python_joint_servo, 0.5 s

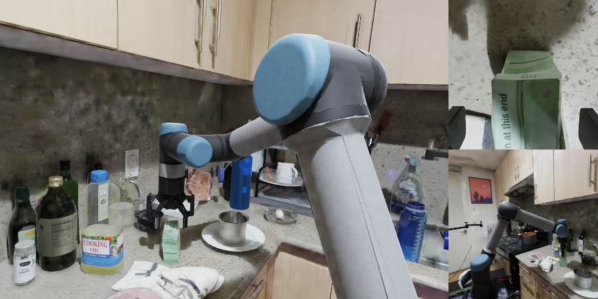R joints -199 -63 87 -114 -90 29, 664 -84 105, 1 0 -100, -74 -67 0, 72. Camera 83 460 475, 58 -80 -17, -80 -60 6
arm.servo_j([-3.468, -1.097, 1.510, -1.996, -1.571, 0.511])
arm.gripper.move(0.072)

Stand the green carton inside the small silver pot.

arm.servo_j([-3.471, -1.086, 1.520, -2.009, -1.571, 0.512])
